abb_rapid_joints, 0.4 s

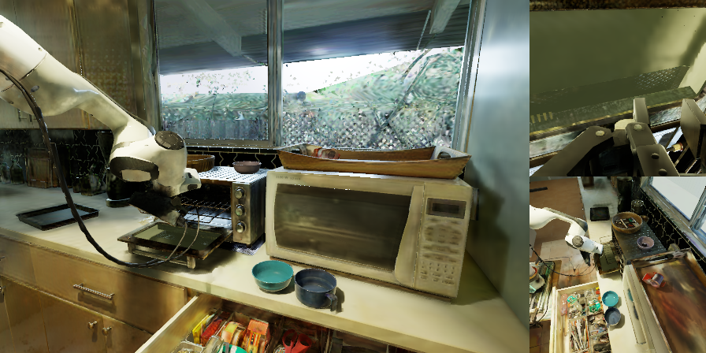R joints 26 1 -24 -130 57 143 -58, 598 93 140, 35 51 -78, -33 85 41, 28. Camera 37 -594 433, 86 48 -18, 49 -87 0
MoveAbsJ [25.8,0.9,-24.3,-129.7,57.4,142.8,-57.6], vmax, fine, tool0;
g_MoveTo 28.0;

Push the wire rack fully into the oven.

MoveAbsJ [25.0,12.3,-21.8,-120.1,86.7,148.4,-86.8], vmax, fine, tool0;
